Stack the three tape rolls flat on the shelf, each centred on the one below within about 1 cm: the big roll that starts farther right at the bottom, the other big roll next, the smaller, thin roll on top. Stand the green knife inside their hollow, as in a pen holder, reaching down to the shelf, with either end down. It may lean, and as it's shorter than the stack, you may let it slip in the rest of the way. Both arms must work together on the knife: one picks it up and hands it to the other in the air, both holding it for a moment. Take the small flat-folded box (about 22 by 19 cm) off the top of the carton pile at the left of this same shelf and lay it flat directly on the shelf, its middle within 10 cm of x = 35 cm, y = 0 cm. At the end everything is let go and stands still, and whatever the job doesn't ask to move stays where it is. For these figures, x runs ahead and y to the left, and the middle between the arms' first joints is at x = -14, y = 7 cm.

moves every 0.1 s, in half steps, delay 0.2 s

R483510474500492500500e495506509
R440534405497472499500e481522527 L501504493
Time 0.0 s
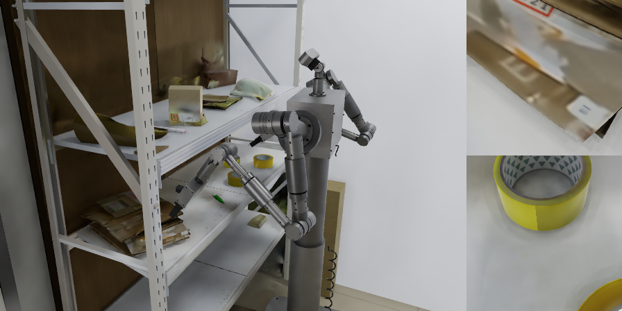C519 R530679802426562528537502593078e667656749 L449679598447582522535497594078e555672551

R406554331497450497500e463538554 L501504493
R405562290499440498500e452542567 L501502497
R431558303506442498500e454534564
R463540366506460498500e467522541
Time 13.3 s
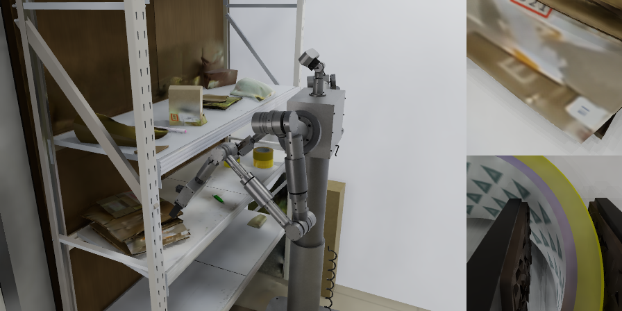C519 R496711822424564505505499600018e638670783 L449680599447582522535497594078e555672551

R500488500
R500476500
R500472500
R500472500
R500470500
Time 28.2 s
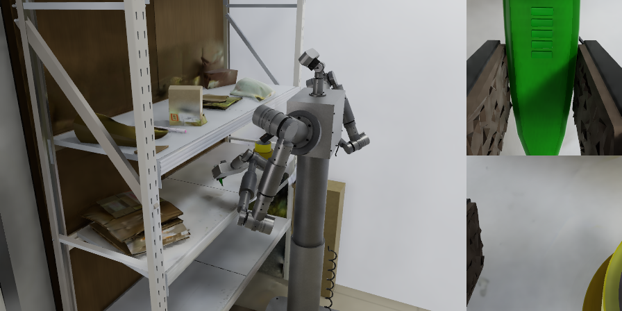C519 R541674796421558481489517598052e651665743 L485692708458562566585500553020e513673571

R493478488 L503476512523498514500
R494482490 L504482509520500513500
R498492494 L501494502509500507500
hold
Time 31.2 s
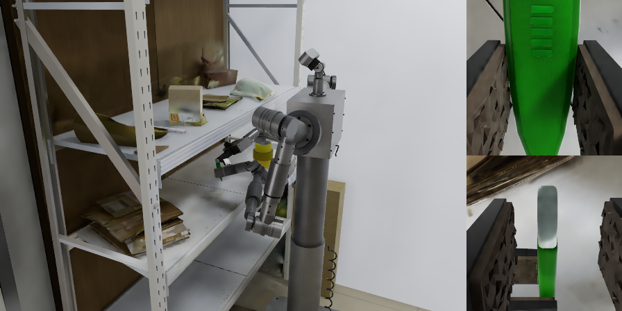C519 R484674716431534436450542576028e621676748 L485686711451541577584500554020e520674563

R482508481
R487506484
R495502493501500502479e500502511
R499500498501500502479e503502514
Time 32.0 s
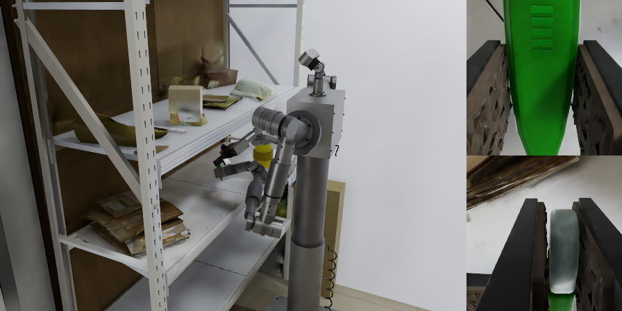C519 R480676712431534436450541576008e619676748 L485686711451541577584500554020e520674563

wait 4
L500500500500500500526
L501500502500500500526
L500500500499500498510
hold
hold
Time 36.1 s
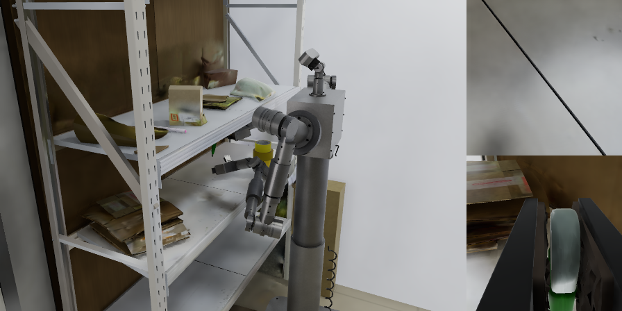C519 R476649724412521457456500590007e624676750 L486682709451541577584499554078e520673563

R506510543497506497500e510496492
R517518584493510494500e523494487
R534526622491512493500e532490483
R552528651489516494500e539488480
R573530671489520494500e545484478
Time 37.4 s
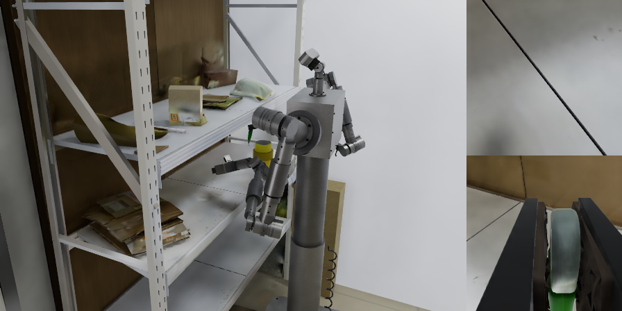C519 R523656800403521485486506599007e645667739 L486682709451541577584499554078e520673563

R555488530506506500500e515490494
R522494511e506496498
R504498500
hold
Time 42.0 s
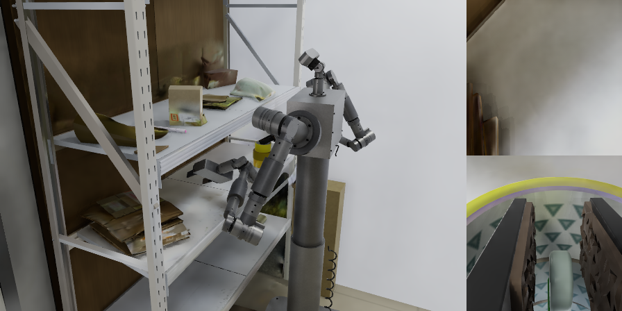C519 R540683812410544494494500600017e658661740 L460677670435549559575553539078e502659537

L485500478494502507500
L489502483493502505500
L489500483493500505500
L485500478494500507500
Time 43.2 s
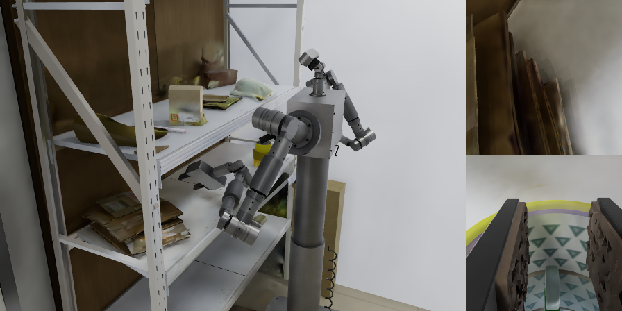C519 R540679812410544495494500600020e658660741 L451677659430547553568567530078e498652528

R506484500501500497500 L485500478492500507500e506492487
R504486500 L488500481493500505500e507494486
R504486500500500496500 L489502483495500504500
R506486500 L489502483496500506500
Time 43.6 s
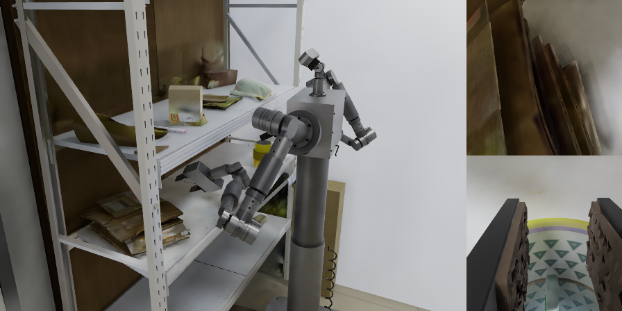C519 R541675812411544495494499600020e660660743 L448678655428547551565571527078e498650525

R507486501500498496500 L489500483493500505500
R504492500 L493500488
R503492501501500497540 L494500490497500503500
R504490500501500497540 L491500489
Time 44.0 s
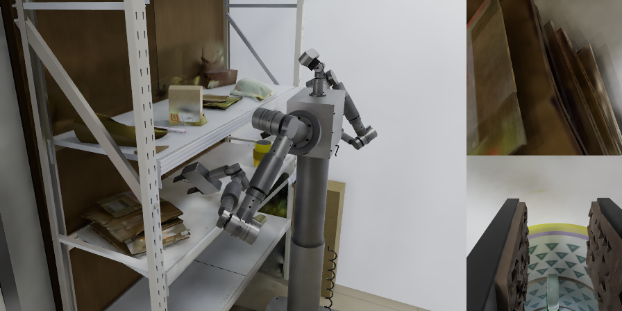C519 R542672812412547494493500600020e661659745 L446678651427547550563574524078e498648523

R506490500500500496522 L491500489497500503500
R505492502 L493502488495500504500
R505494502501500497500 L494502490
R507486501502500495500 L492492490
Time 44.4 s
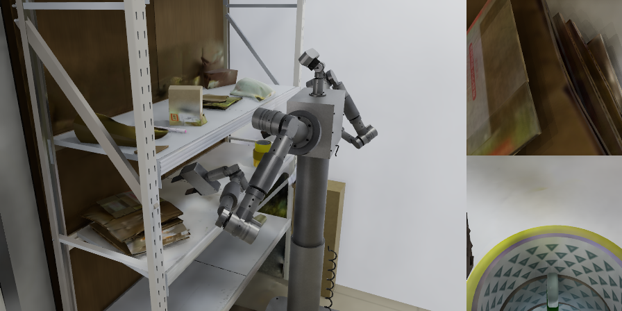C519 R543671812413549494494500600060e662659747 L445677649426546549561576522078e498646521

R511480500501500491500 L492482490
R513478499501500491500 L491478489
R513478501503500490500 L493480488
R507488501 L494488491
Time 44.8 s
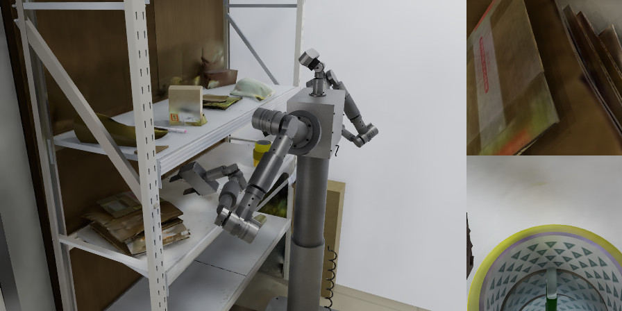C519 R545667812415553495494500600060e664658750 L443676647425546548561577521078e497644519

L499496498
L500500500
hold
hold
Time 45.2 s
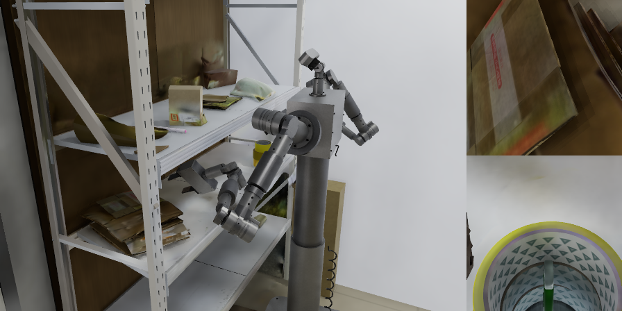C519 R546665812417556495494499600060e666657754 L442673646425546548560577521078e497643518

L491504499498498505500e502506506
L467512503495492515500e509528522
L442520506493484525500e521556546
L433526510489480532500e531574567
L440530516485478536500e538580584
L458530524481476538500e543580597
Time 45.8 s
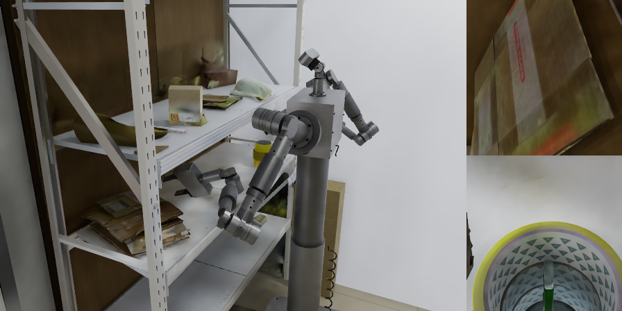C519 R546665812417556495494499600060e666657754 L433677646416537540548585522078e500650525

L481524533480480536500e547572602
L501518540482484529500e546556592
L511514537486488523500e536540574
L510506526493494514500e522522545
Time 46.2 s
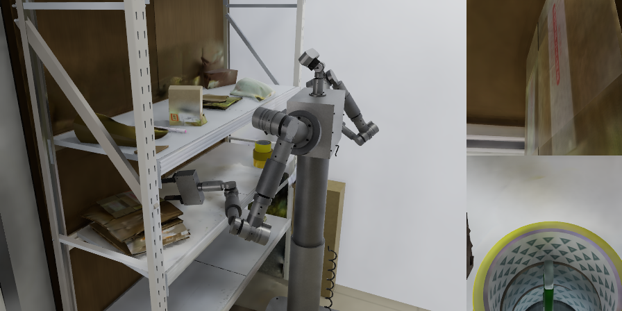C519 R546665812417556495494499600060e666657754 L426682651404516522520597514078e508665543

L505502513e510508515
hold
hold
hold
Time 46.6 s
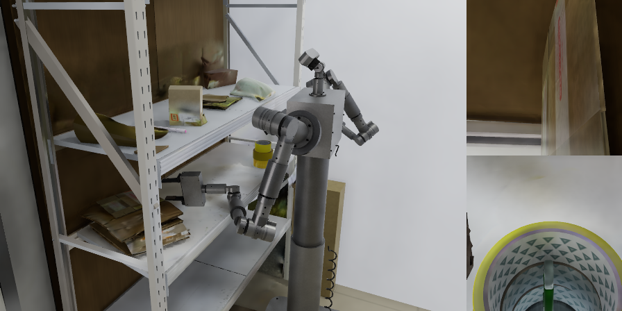C519 R546665812417556495494499600060e666657754 L427684655402509517511599509078e513670552

hold
L490500502
L482500503
L477498503
L475498503
L476500505
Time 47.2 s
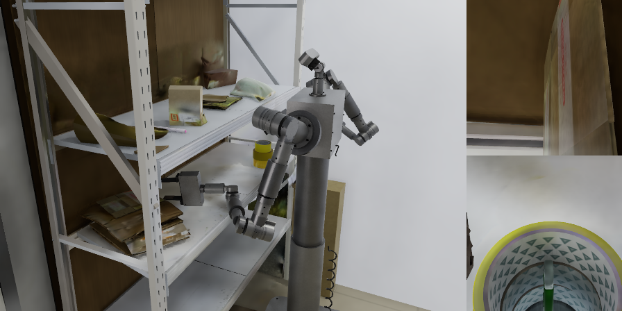C519 R546665812417556495494499600060e666657754 L425683656402509517511599509078e512670553

L476500505
L478498505
L479496502
L479496502
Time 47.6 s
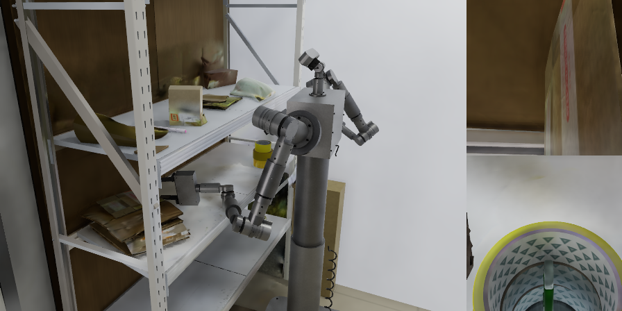C519 R546665812417556495494499600060e666657754 L420683657402509517511599509078e509669554

L481496501
L481496501
L481498501
L487494499500500500495
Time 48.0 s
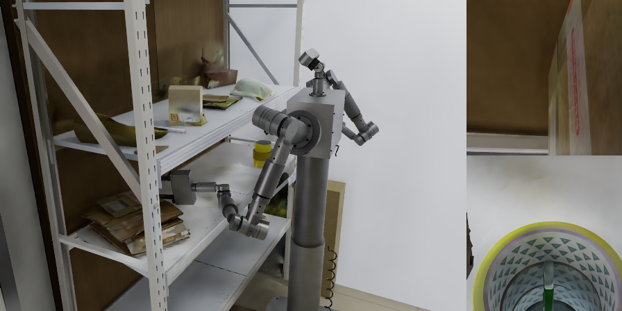C519 R546665812417556495494499600060e666657754 L416682657402509517511599509078e507669555

L494490496500500500495
L497496497500500500492
L500500500500500500492
L500500500500500500492
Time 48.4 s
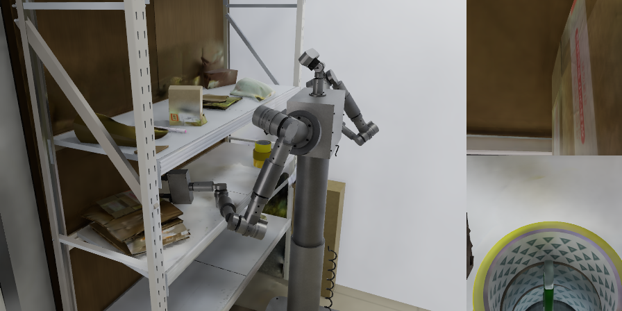C519 R546665812417556495494499600060e666657754 L413682656402509517511599509073e506668555

L500500500500500500492
L500500500500500500492
L500500500500500500492
L500500500500500500492
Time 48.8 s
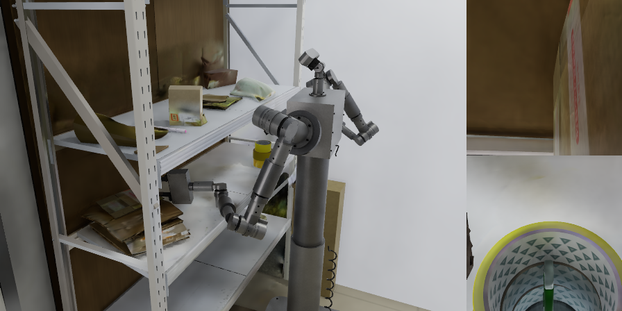C519 R546665812417556495494499600060e666657754 L413681657402509517511599509061e506668555

L500500500500500500492
L500500500500500500492
L500500500500500500492
L500500500500500500492
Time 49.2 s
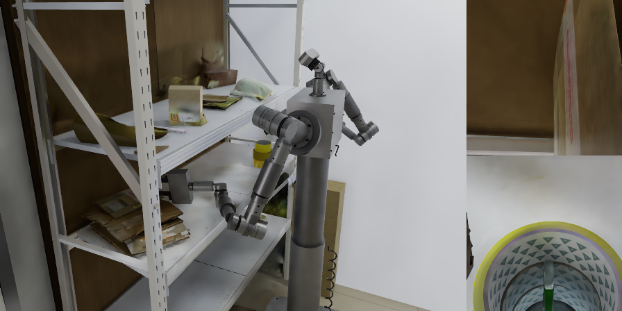C519 R546665812417556495494499600060e666657754 L413681657402509517511599509050e506668555

L500500500500500500492
L500500500500500500492
L500500500500500500492
L500500500500500500492
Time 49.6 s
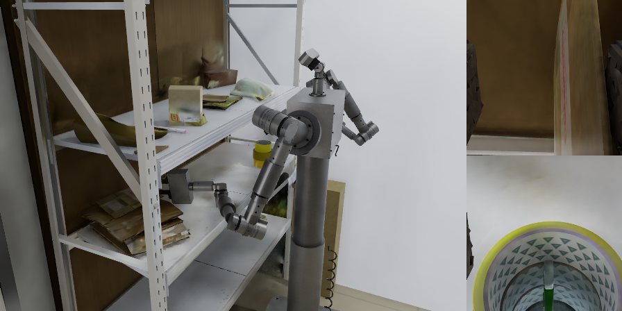C519 R546665812417556495494499600060e666657754 L413681657402509517511599509039e506668555

L500500500500500500492
L500500500500500500492
L500500500500500500492
L500500500500500500492
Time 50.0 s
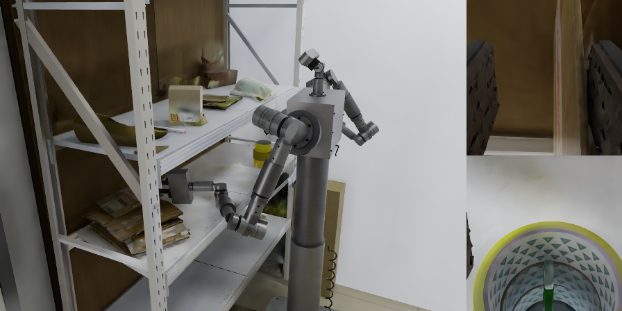C519 R546665812417556495494499600060e666657754 L413681657402509517511599509027e506668555

L500500500500500500492
L500500500500500500492
L500500500500500500492
L500500500500500500494
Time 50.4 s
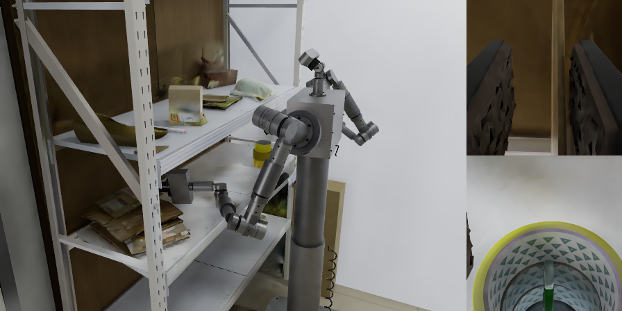C519 R546665812417556495494499600060e666657754 L413681657402509517511599509018e506668555

L500500500500500500495
L500500500500500500495
L500500500500500500495
hold
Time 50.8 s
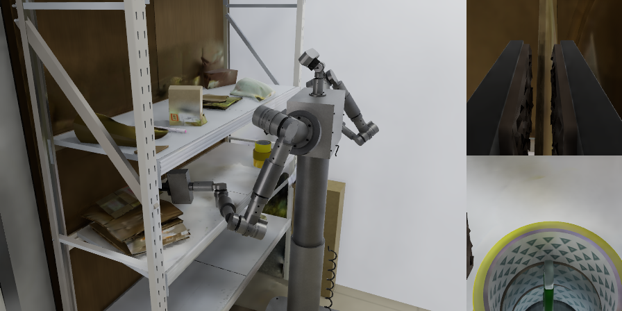C519 R546665812417556495494499600060e666657754 L413681656402509517511599510004e506668555

hold
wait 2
L503488501497500503506
L506476504494500507500
L506472504493500509500
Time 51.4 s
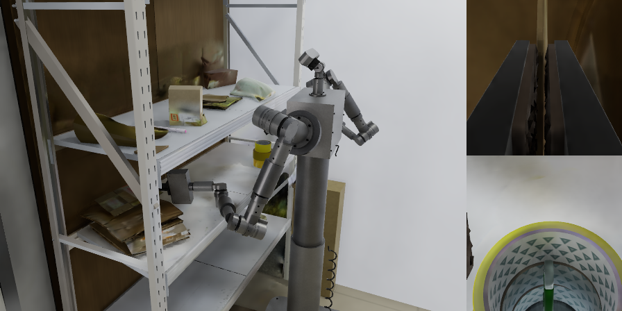C519 R546665812417556495494499600060e666657754 L413681656402509517511599509002e506668555

L504478505494500507500
L504478505494500507500
L504474505494500507500
L507472506494502507500
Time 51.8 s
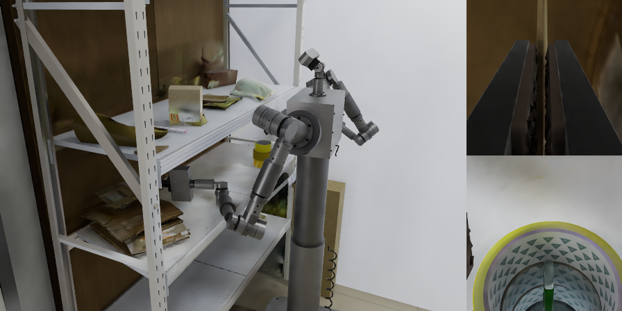C519 R546665812417556495494499600060e666657754 L414676657401504517505600504002e505668555

L504478505496500506500
L501490502
hold
hold
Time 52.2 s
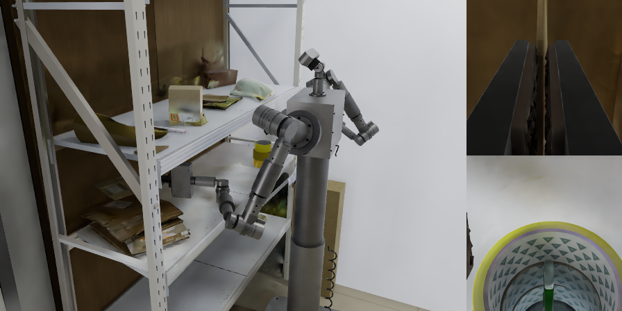C519 R546665812417556495494499600060e666657754 L415671658401501517501600501002e504667555

hold
L521504520502504499500e499500507
L569510565505510496500e495504530
L623516608510518492500e495508556
L656514625513522490500e496508571
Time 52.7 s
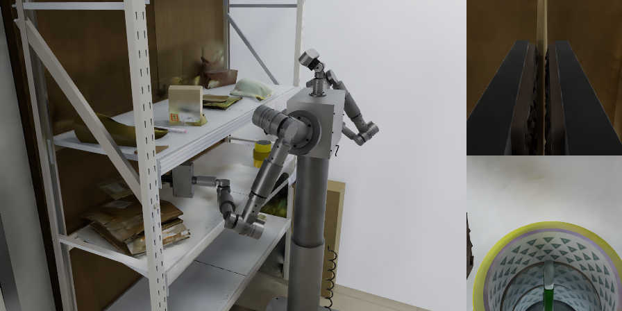C519 R546665812417556495494499600060e666657754 L419672661402501518501600501002e503668557

L648510606510520492500e497506568
L603504568507514495500e497502546
L541500527504506499500e499500520
L507500506
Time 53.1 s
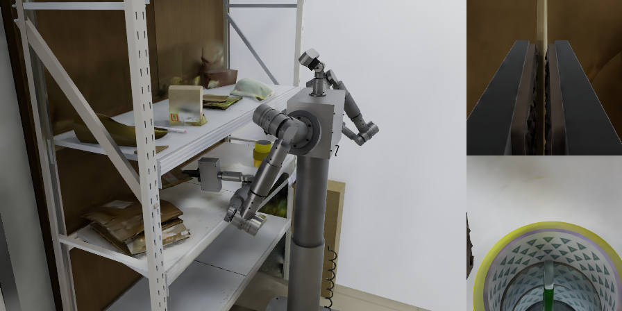C519 R546665812417556495494499600060e666657754 L448675683405505532508599508002e503669569

hold
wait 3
L519508527501506497500e494498513
L567526592506526489500e477490546
L628550657510546481500e459480581
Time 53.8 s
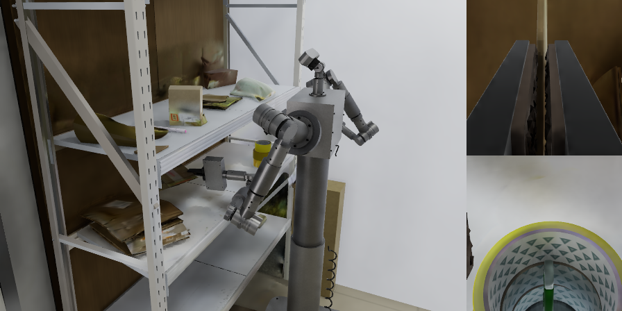C519 R546665812417556495494499600060e666657754 L451675686406505534509599509002e502669573

L669566678506556478500e455468607
L678574657501554480500e459462612
L646570611498544484500e469462594
L592546562496528491500e482472561
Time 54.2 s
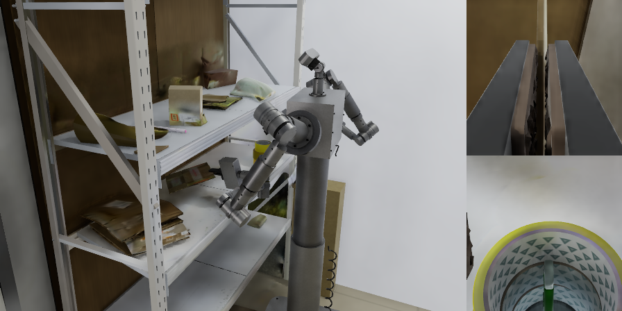C519 R546665812417556495494499600060e666657754 L479687715423515562526596508002e495664587

L536516524499510498500e493488526
L507502506
hold
hold
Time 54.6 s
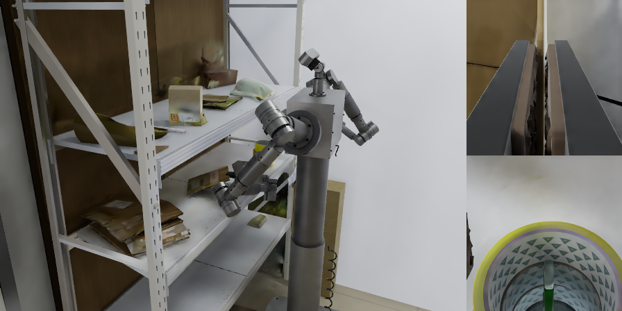C519 R546665812417556495494499600060e666657754 L495696727435521573533595502002e492660599

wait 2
L500504500
L500510500
L500512500
L500514500
L502516499488502498540
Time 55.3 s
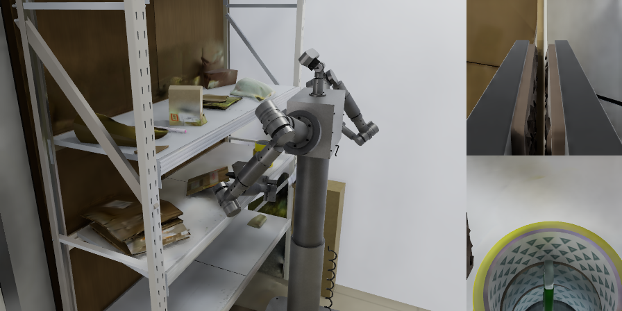C519 R546665812417556495494499600060e666657754 L495697727435520573532595502002e492660599

L502518499479502496540
L500518500475502493540
L502518499475502493538
L502516499478502494524
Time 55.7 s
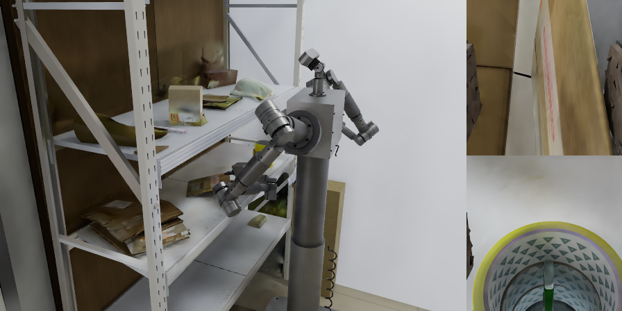C519 R546665812417556495494499600060e666657754 L495701727437529572534594492047e492660600

L502516499478502494506
L510510494484500493500
L521504487491500495500
L524500486495500498500
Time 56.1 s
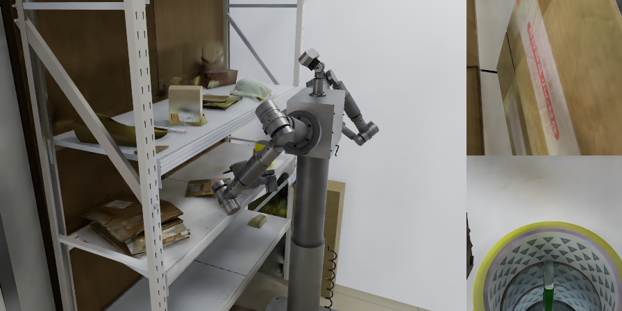C519 R546665812417556495494499600060e666657754 L495704726439543566537590476078e491659601

L523500487
L522500489497500499500
L518490491502504499500
L516480491508506499500
